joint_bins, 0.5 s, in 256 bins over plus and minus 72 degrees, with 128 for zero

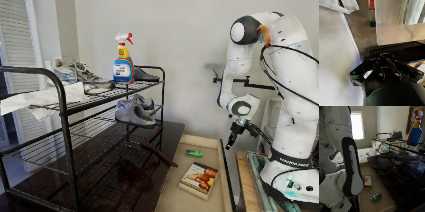R joints -18 24 -36 -153 97 155 -136, 173 -301 -56, 24 2 -97, 13 99 5, 27. Camera 287 674 436, 33 -90 -27, -93 -36 5

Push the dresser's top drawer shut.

130 128 131 130 128 130 132 76
